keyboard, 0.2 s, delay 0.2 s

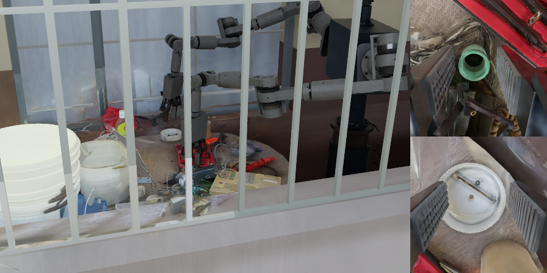R -155 779 2069, -14 99 9, 51 0 86, 51. L -44 827 1704, -4 100 5, 72 -1 70, 35. Camera 871, 0 39 92, 100 0 0

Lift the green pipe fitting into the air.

L> d1 f2 s1 x35
